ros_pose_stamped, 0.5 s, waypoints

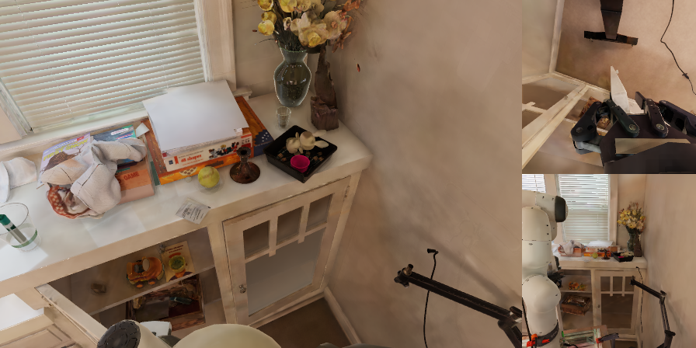R 406 66 -135, -2 -2 -100, -13 99 -2, 53. Camera 150 3 749, 54 -43 -72, -62 -79 0
pose: {position: {x: 0.4056, y: 0.0659, z: -0.1353}, orientation: {x: 0.066, y: -0.998, z: 0.009, w: 0.011}}
gripper: {position: 0.0528}

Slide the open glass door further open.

pose: {position: {x: 0.3966, y: 0.1597, z: -0.1260}, orientation: {x: 0.032, y: -0.999, z: -0.001, w: 0.001}}
gripper: {position: 0.0531}
